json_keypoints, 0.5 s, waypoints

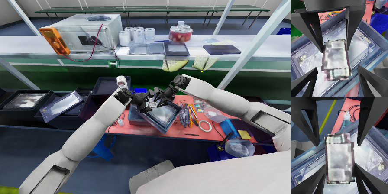R 489 -159 259, 2 68 -73, 99 -9 -5, 51. L 489 -103 267, -6 -69 -72, -99 14 -4, 75. Base. Head -18 50. Camera 170 39 788, 59 -21 -78, -36 -93 -1
{"right": {"points": [486.0, -240.3, 347.4, 453.7, -155.6, 261.2, 524.1, -162.1, 257.5]}, "left": {"points": [497.0, -20.9, 353.8, 442.5, -97.0, 265.0, 536.2, -109.9, 269.0]}, "base": [0.0, 0.0, 0.000], "head": [-0.314, 0.865]}

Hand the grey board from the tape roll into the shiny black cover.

{"right": {"points": [486.7, -239.3, 348.7, 461.6, -155.2, 261.9, 519.1, -160.6, 259.4]}, "left": {"points": [499.7, -21.3, 354.9, 444.6, -97.3, 266.1, 539.4, -110.3, 270.2]}, "base": [0.0, 0.0, -0.001]}
